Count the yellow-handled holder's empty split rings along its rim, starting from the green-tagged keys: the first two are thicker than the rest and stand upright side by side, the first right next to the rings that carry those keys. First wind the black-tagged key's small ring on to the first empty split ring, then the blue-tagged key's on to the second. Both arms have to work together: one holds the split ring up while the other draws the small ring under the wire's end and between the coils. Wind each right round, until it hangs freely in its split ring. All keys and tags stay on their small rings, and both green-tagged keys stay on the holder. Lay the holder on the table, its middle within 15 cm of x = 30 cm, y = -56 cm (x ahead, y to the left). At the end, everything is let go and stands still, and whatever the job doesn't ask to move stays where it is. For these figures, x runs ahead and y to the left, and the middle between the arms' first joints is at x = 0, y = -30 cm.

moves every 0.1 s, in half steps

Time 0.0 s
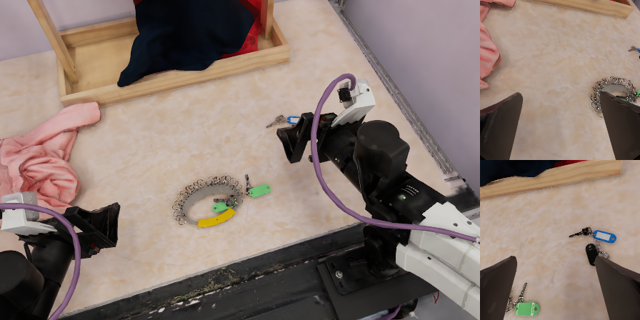C558 R530653360458522588589530535089 L436655316507519598592462500089

R498506499499494489460 L530492505503510505460
R497514497496490478460 L560486510503522511460
R495518496496486473460 L575478513504526514460
R491514495495482469461 L582472520512528514469
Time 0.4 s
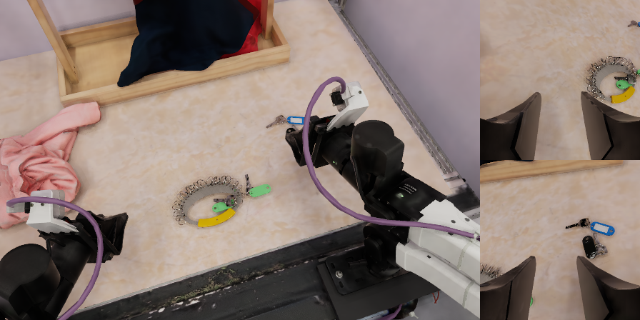C558 R530658359457530585590523537040 L444661315517528594594468492040

R490500499499480470466 L582454532524526510474
R489488501501478471480 L583452537529524507486
R489490501501476469500 L586460533529526507500
R490494499501474469500 L591458531534528505500
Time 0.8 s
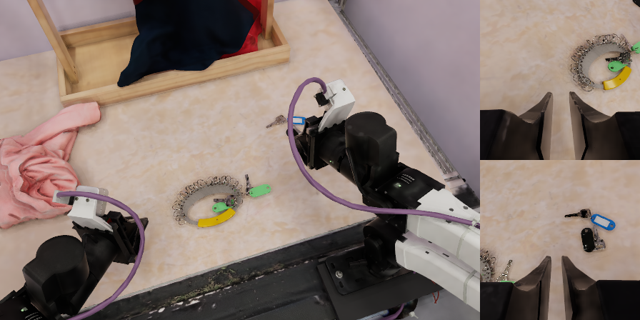C558 R529660358455540580589511545013 L455667316529532590595477478020

R490496497501476471500 L587450532535528501500
R490498497501474471500 L590454526535530501500
R490496497500470468500 L595458519534534500500
R490492499500474475500 L588452515533532496500
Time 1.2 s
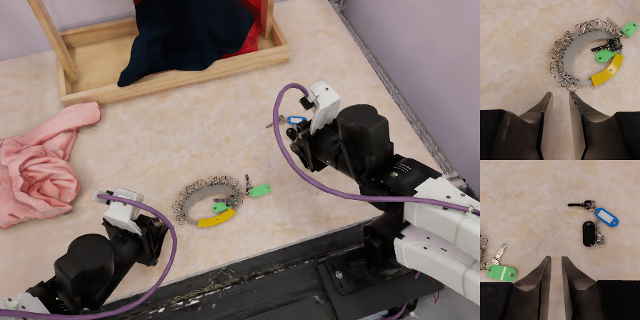C558 R529663357453549573584500555013 L464672316539533586592487464020

R490492497500472475500 L594458515530536499500
R491494495500468475500 L600458517529538501500
R490492497501470477500 L596460516525536502500
R490494497499468477500 L601470511522538505500
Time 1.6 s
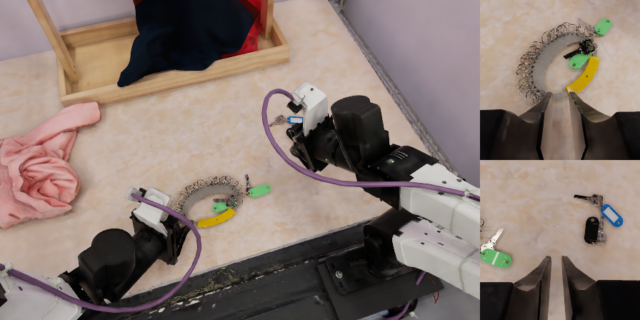C558 R528665356451558565576491565013 L475673318550530581586493449020

R489496494499466477500 L600476509521540507500
R489492496500468479500 L594484507518536508500
R489492494498464479500 L566484504515528505500
R487494494496460478500 L540476500513518500500
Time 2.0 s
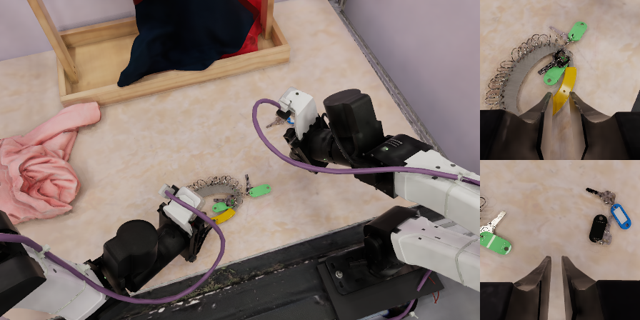C558 R528667355450566556564485575013 L485674319560530574578499438020

R486496491495454477500 L525472502512512495500
R485498489493450477500 L520472502510508495500
R484500484492446479500 L520472504510506495500
R485496483491444482500 L520472504508506494500
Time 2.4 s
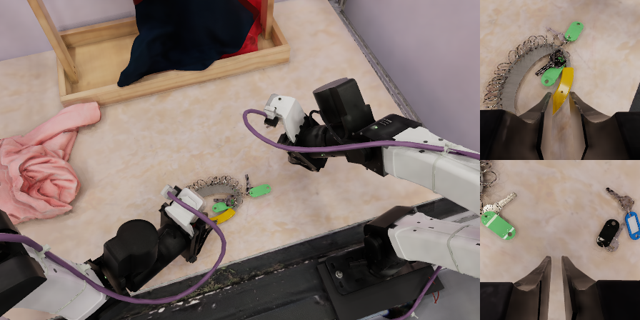C558 R527670353449576541545482588013 L485674318561530573577501436020

R483496482490442486500 L518474504508504494500
R481496479489442488500 L514478502506504494500
R478492478490440493500 L508484501506502495500
R478494476487438496500 L504488501
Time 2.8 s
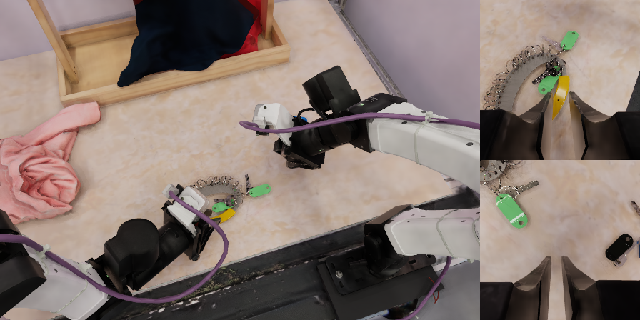C558 R525672352448582523520486597013 L487672319563526573576501434020

R476492476485438501500 L502492501
R476492476484440505500
R473488473482440509500
R471486472481440513500
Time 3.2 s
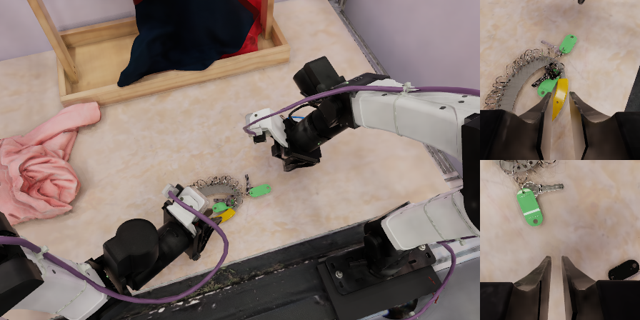C558 R522673350447584502494493600013 L488670319564525573575501434020

R469482473481440519500 L497502501
R467480471480442525500 L497504501
R465478470478446531500 L497504501
R463474471476448535500 L497502501
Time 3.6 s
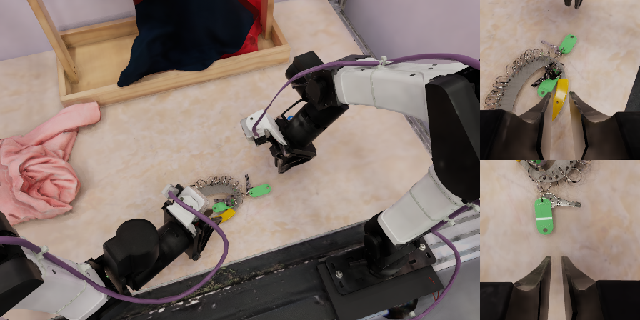C558 R518674349443580482469500595013 L488670319564525573575501434020

R457470476475452538500 L497502501
R457466478476454543500
R454462481477460547500
R453460483475464551500
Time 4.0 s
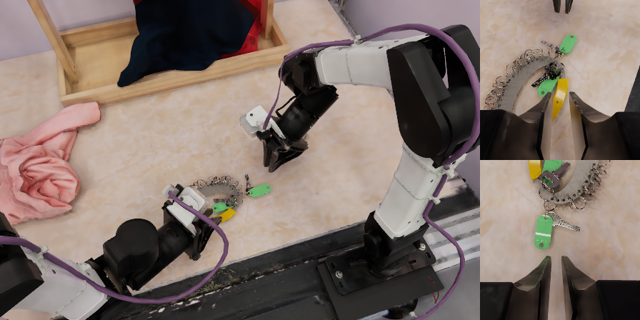C558 R513674349438569463449501586013 L488670319564525573575501434020

R456468480478476543500
R463476478480484536500
R471480474485492527500
R473482479487496521500
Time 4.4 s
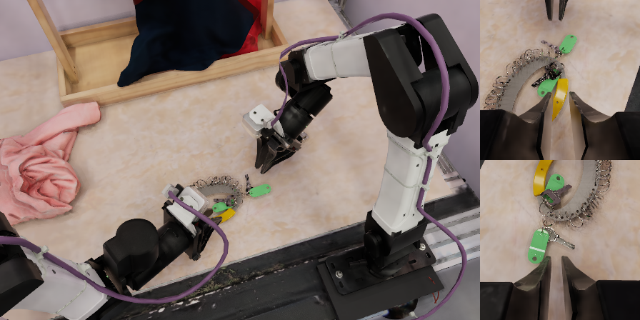C558 R509674349434559454441497581013 L488670319564525573575501434020

R478480483487498515500
R480486483488500513500
R481492481489500509500
R479494481489502509500
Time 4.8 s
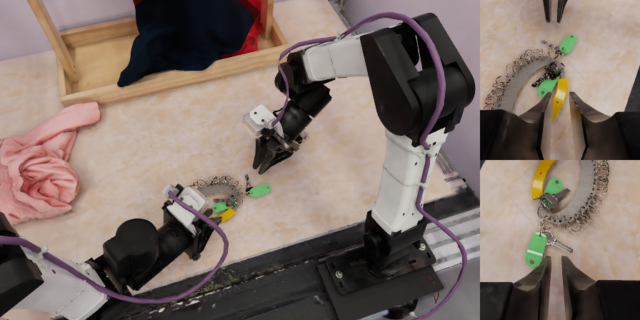C558 R508675348433557453440496580013 L488670319564525573575501434020

R481496479489502509500
R486494479487502507500
R490492480486502506500
R490490480484502505500
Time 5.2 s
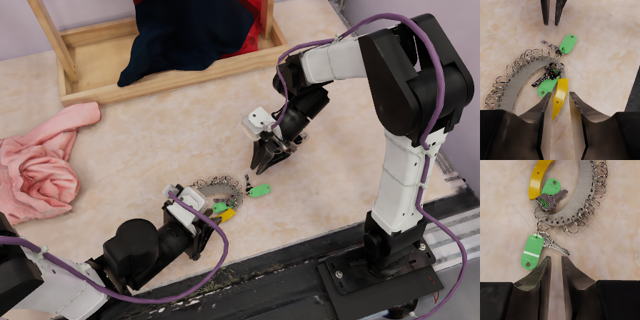C558 R507675348432557453440494580013 L488670319564525573575501434020

R490488478484502505500
R490488480486502506500
R491486481488502505500
R495488484489502503500
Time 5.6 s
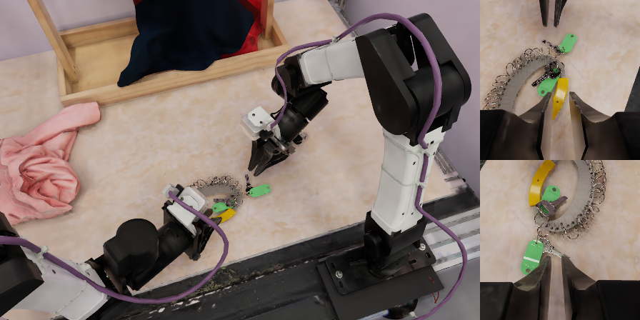C558 R505675347431554452440495580013 L488671319563526573575501434020

R500492487490502499500
R503496490492502498500
R504500495
hold
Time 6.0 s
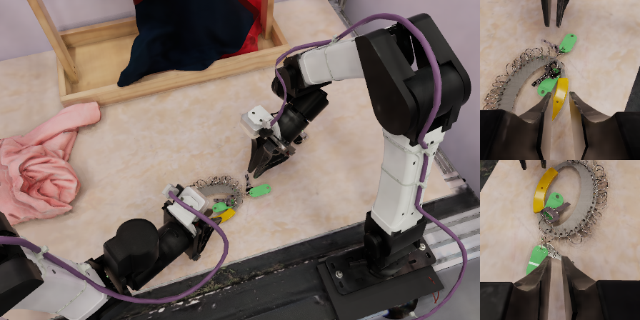C558 R505674346430552450441498581013 L488671319563526573575501434020

hold
hold
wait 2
R495512496
R489518494
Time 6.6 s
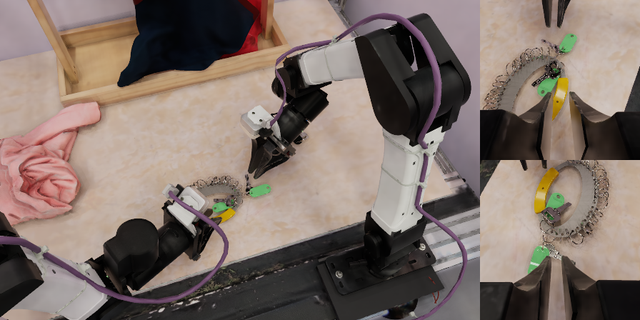C558 R505674345431552450441500581013 L488671319563526573575501434020

R485522493
R482522498506498502500
R484516505507500504500
R483514507507500504500
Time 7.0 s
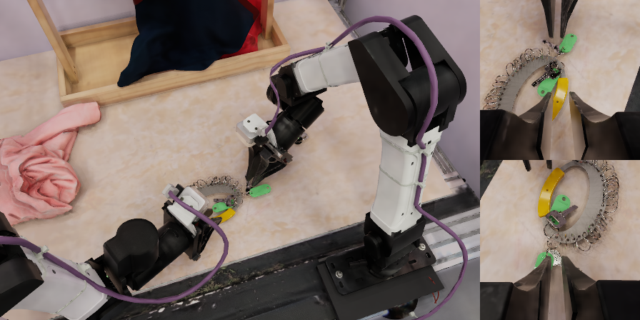C558 R504677343432552449440501580013 L488671319563526573575501434020

R484512505507502504500
R480512504507500504500
R480512502507500504500
R481506507506500506500
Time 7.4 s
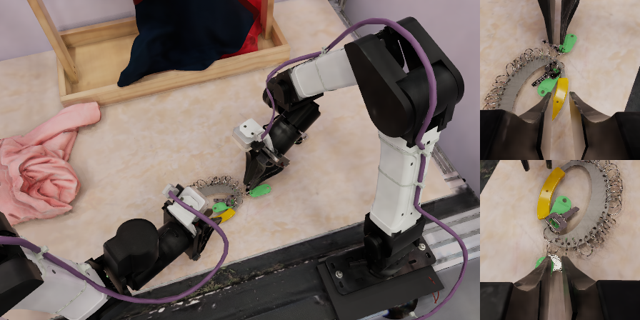C558 R503679341432553449440501580013 L488671319563526573575501434020

R486502510506502506500
R488500511506502506500
R490500512505502506500
R491498510505500506500
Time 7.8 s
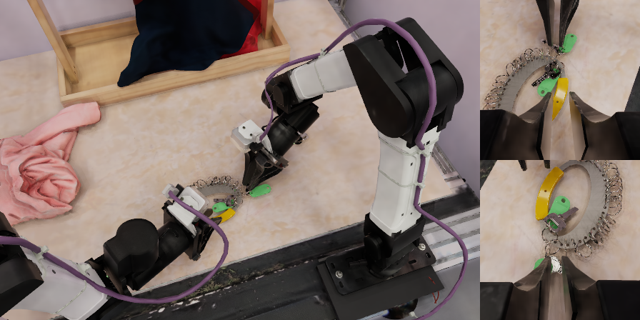C558 R502679341432553449441501580013 L488671319563526573575501434020

R491498510506500506500
R491498510505500506500
R493498508505500504500
R496498505
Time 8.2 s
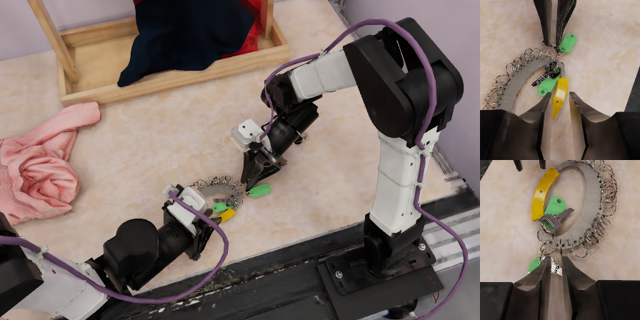C558 R501679342431552450441499581013 L488671319563526573575501434020

R497498503
hold
hold
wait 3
R496500499
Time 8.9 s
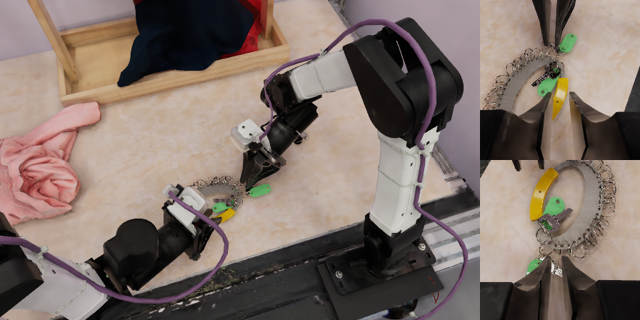C558 R501679343431552450441498581013 L488671319563526573575501434020

R491502495
R491504495
R492504493
R494504492
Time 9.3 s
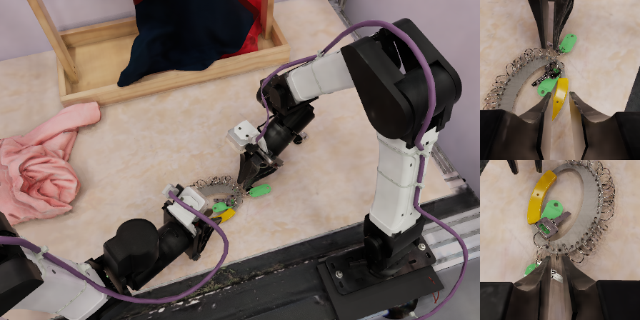C558 R500680342431553450440498580013 L488671319563526573575501434020

R498504493
R499502496
hold
hold
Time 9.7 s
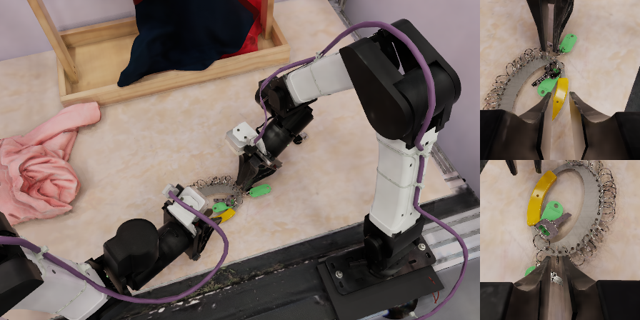C558 R499680342431553450441498580013 L488671319563526573575501434020

hold
hold
hold
hold
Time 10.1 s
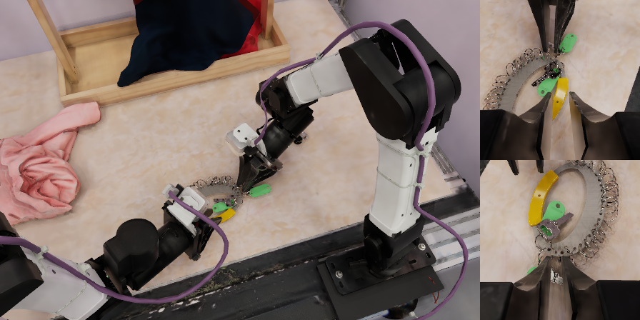C558 R499681341431553450441499580013 L488671319563526573575501434020

hold
hold
hold
hold
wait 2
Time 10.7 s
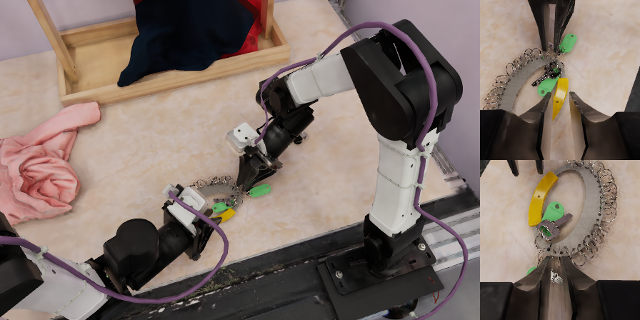C558 R499680341431553450441498580013 L488671319563526573575501434020

R500500500500500500487
R500500500500500500487
R500500500500500500493
R500500500500500500495
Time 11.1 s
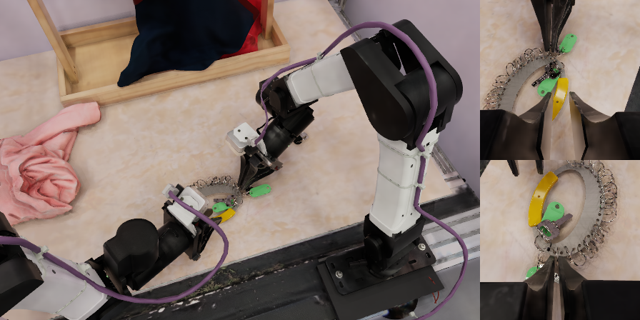C558 R499680341431553450441498580006 L488671319563526573575501434020

R500500500500500500495
R500500500500500500495
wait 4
R489478494500496500495 L466472508504500495500
R476456488500494500495 L433444514509500492500
R467444485501490498495 L413430517512500489500
R458438487501490498495 L414440506511504493500
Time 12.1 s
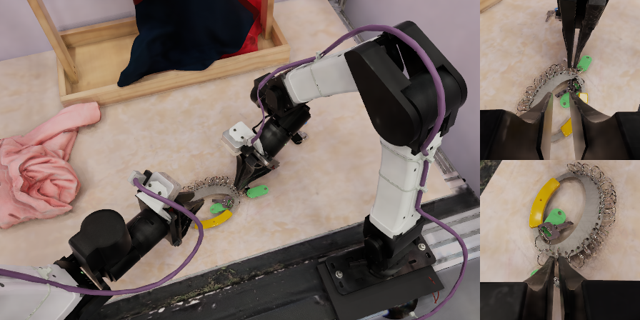C558 R497676340432553449438497578006 L478658323561513578579499439020

R459444491501490498495 L435470492504510501500
R452454485499490496495 L450502486498514506500
R443456480500488494495 L460516487496514507500
R454466486500492494495 L478532485491512508500
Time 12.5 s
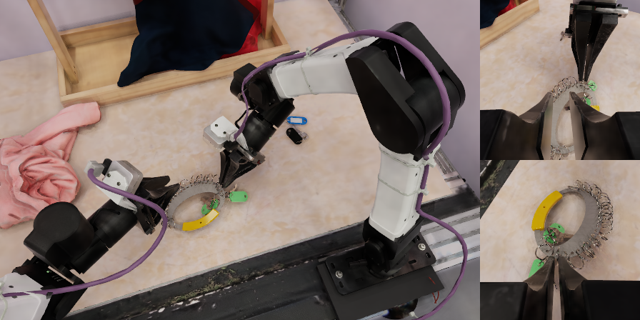C558 R489669337435553445433496574006 L469651326561506579579500438020

R455470490500494494495 L499550485489512509500
R461478496500496494495 L513552485491512508500
R459478497500496494495 L514556490493510508500
R463486497502494494495 L513544492496508505500
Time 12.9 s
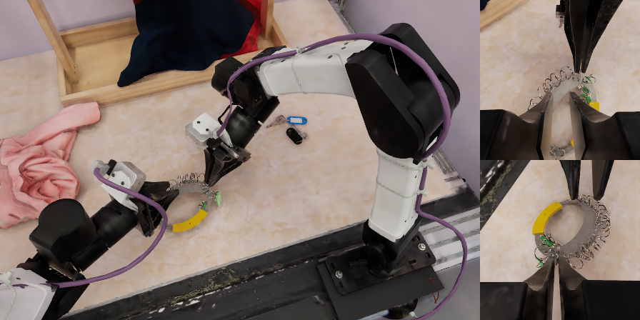C558 R483664335437553443431495572006 L468657326563513577578499437020

R471494497501496492495 L513526493501508503500
R477502499499498491495 L514516494504508499500
R477502501499498491495 L513518493504508501500
R476502503501498492495 L513518493504506501500
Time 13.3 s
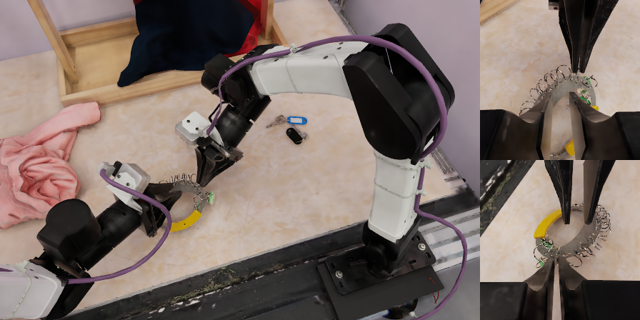C558 R480663334438553442430496571006 L469660327563513577577499437020

R477502505501498492495 L513516492504506501500
R480502504502498492495 L513514492504506501500
R486506504502500492495 L511516493504506501500
R490510505502500492495 L508516494
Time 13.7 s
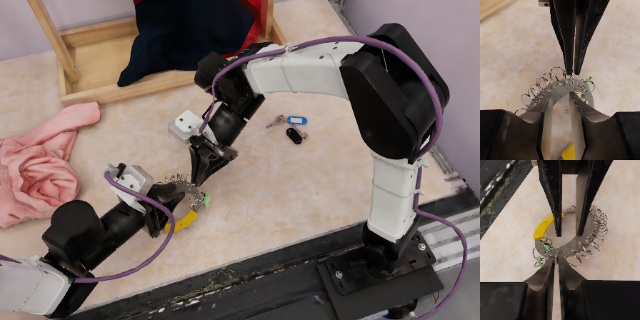C558 R478662333439553441430497571006 L470661327564512576577499436020

R491510508502500492495 L506512494
R493510508504500495495 L507508492
R493510508504500495495 L505502491
R491510508504498495495 L505506491
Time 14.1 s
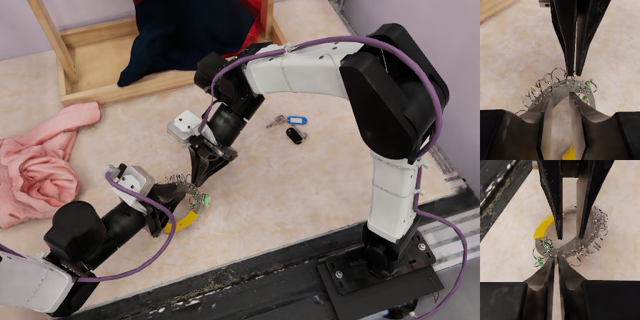C558 R478662333439553441430498571006 L470662327564511576577499436020

R493510508504498495495 L506508489
R494508506 L506510489
R501506503 L504510489
R504502499 L503510490
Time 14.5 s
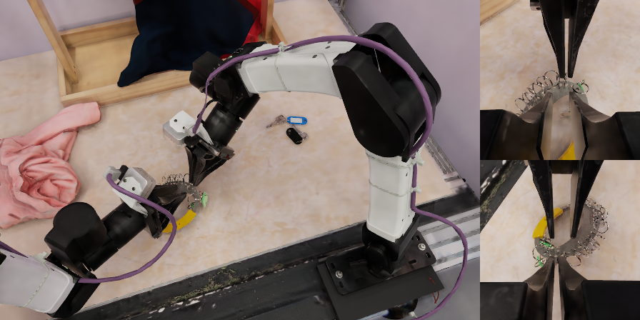C558 R476663335440555442429498571006 L471662327565511575576500435020

L502506494
L501504496
hold
hold
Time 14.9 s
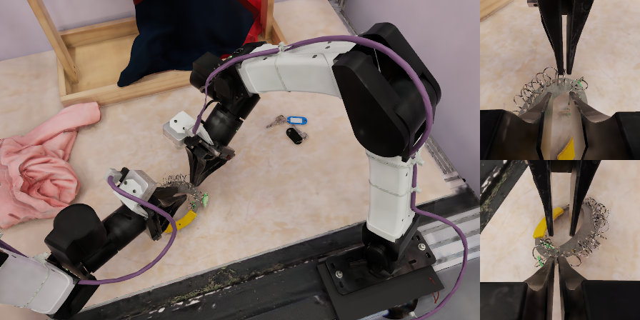C558 R477663334441556442429499571006 L471663326565512575575501434020

hold
hold
hold
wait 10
L505496506499504502493
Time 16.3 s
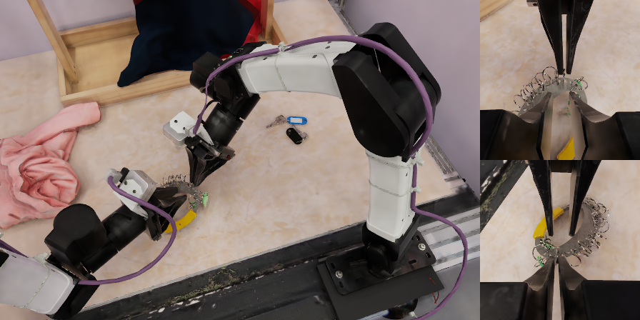C558 R477663334441556442429498571006 L471663326565512575575501434019

L509494511501508503493
L511494512501508503495
L514492515503508503500
L514496515501506503500
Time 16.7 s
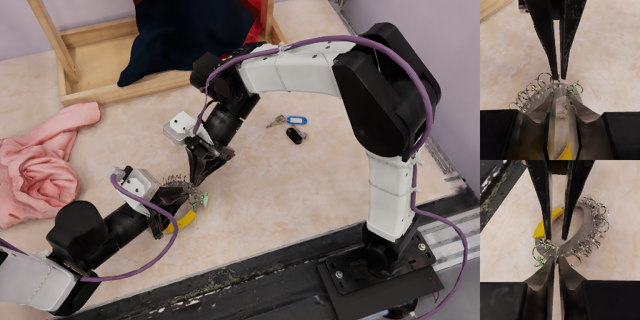C558 R477663334441556442429498571006 L473662326569511572572502431013

L512500514
L512504516
L510504520
L509504518
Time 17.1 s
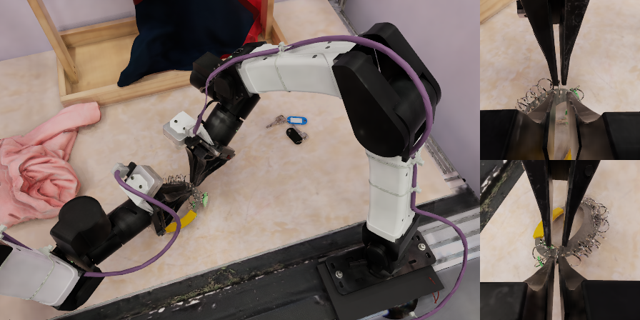C558 R477663334441556442429498571006 L474662328569511571572502430013

L508504515
L505504510
L506504508
L504502508
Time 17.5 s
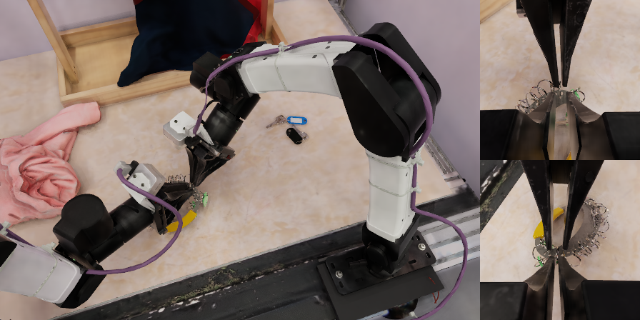C558 R477663334441556442429498571006 L475662328569511571571502430013

L503500509
L501500509
L501502504
L499504502
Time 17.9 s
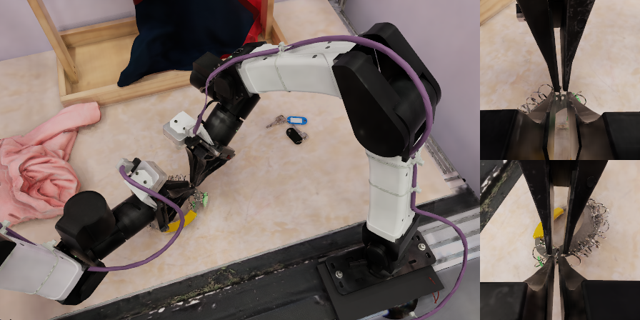C558 R477663334441556442429498571006 L475662329569511571571502430013

L497504501
hold
hold
hold
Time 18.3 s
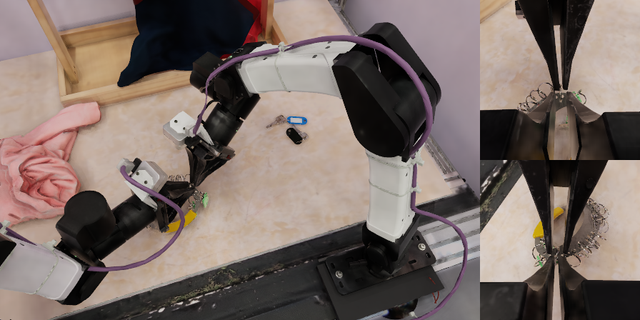C558 R477663334441556442429498571006 L475662329569512571571502430013

L499498502502500501487
L499498502502500501487
L499498502500500500493
L499498502500500500495
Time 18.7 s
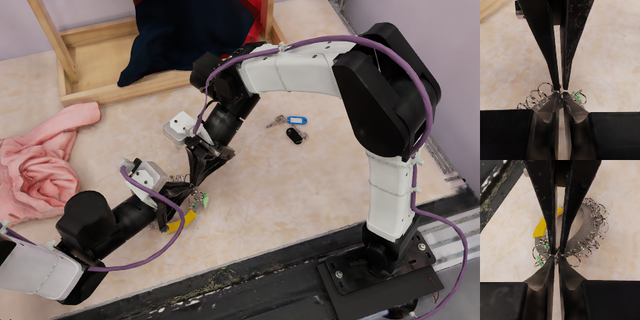C558 R477663334441556442429498571006 L475662329569512571571502430006

L499498502500500500495
L499498502500500500495
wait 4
R498500499500500500514
R498500499500500500508
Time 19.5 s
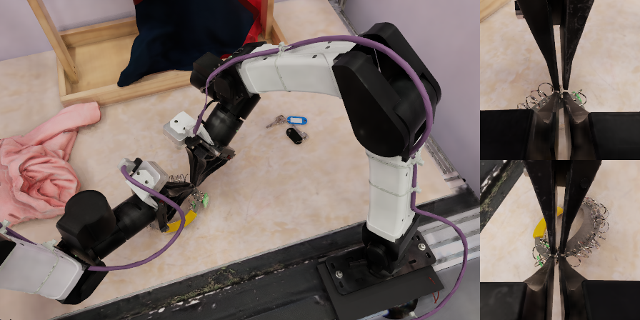C558 R477663334441556442429498571011 L475663329570513571571502430006

R498498499500500500506
L501494498
L501492498
L501492498
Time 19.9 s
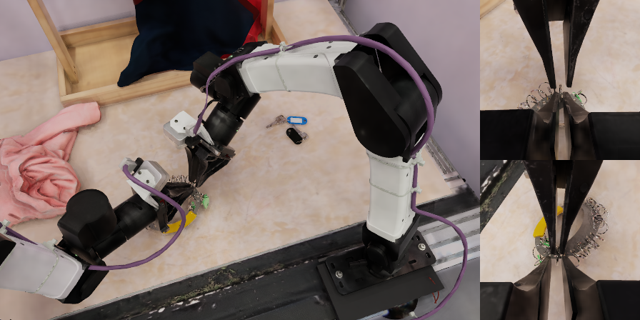C558 R477663334441556442429498571013 L475663329569514571571502430006

L498492499
R506496508 L498492499
R513490519500502500500 L498492499
R531490533507504498500 L501492498
R544488547516506497500 L501494498
R562500562530510493500 L498496499
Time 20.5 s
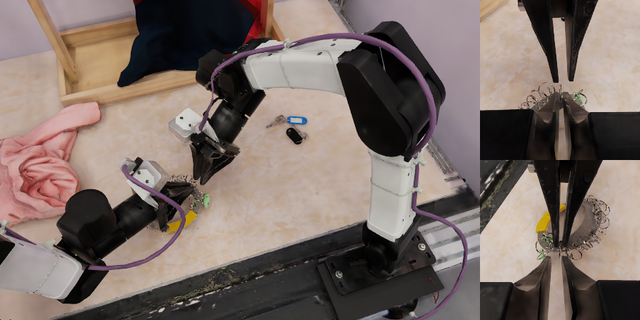C558 R480662337440556443430497571013 L475662329570513571571502429006

R577512568544512487500
R563522552538508485500
R569536553541508482500
R570542564545510478500
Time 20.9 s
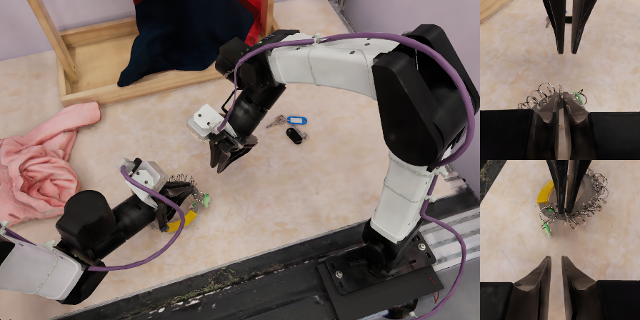C558 R489661341440566455433489573013 L475662329570512571571503430006

R564542558538510480500
R569536566544512480500
R572534571548514480500
R564532562542512480500
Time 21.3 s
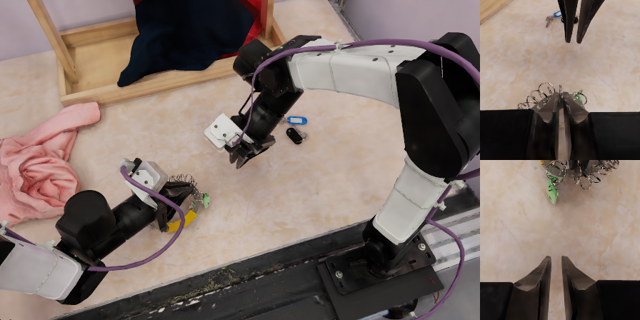C558 R498665346443576468435482574013 L475662329570512571571503430006

R571528568545514478500
R575528574547516477500
R568530563540514479500
R578526566543516476500
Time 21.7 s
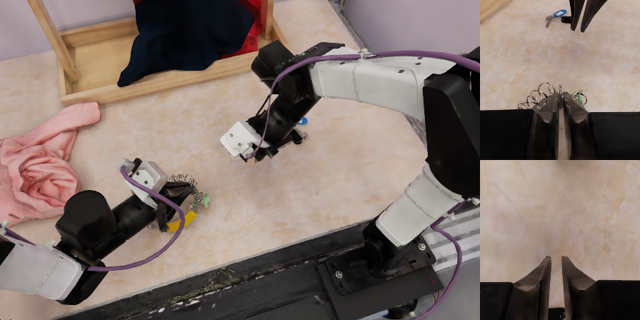C558 R506667351447583484438475574013 L475662329570512571571503430006

R581522570546518475500
R573522561539516477500
R583518564541518475500
R586516567544520472500
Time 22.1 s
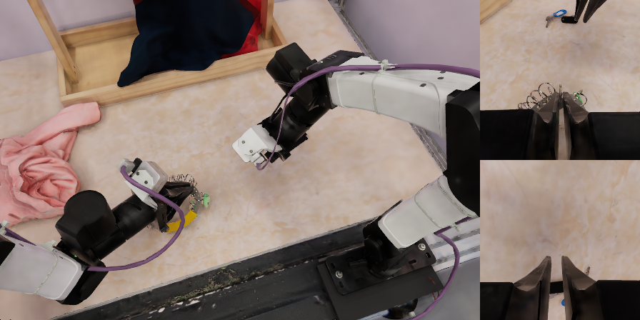C558 R515668356453588500441468574013 L475662329570512571571503430006

R576518558538518474500
R584512558540520473500
R586508561542522473500
R581510555538520474500
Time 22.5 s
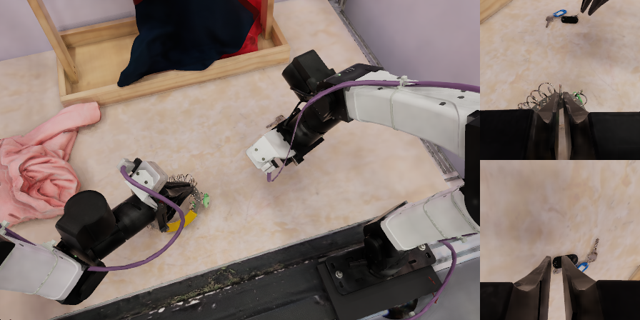C558 R525670359461590516444462573013 L475662329570512571571503430006

R578510552536520474500
R566510550533518475500
R565514548531518476500
R551518543525514481500
